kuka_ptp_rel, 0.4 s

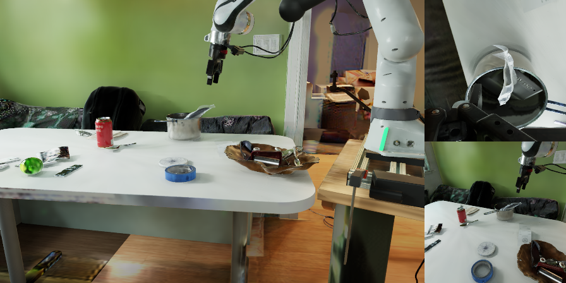R joints 6 22 -11 -103 11 137 -25, 691 -38 252, 18 3 -98, -24 97 -1, 89. Camera -30 1141 352, 51 -83 -25, -85 -52 0

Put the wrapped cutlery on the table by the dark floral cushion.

PTP_REL {A1 -0.23, A2 2.19, A3 0.19, A4 2.82, A5 0.48, A6 -0.85, A7 -0.88}
